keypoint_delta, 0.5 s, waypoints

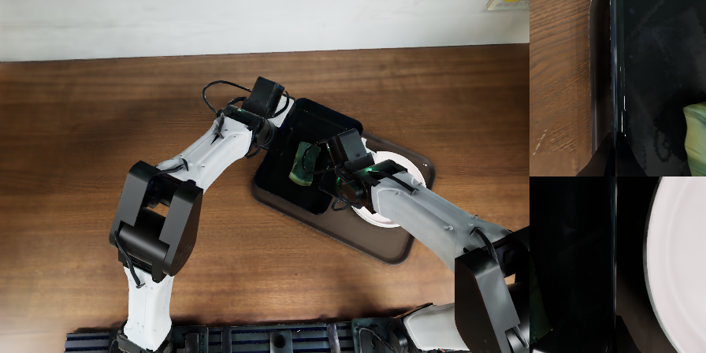R 166 742 263, -2 95 33, 88 17 -44, 3. L 27 735 383, 31 89 35, 88 -13 -45, 3. Camera 790, 0 93 36, 100 0 0

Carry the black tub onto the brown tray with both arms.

R499512499507504489499501493 L499518499496504491504504487
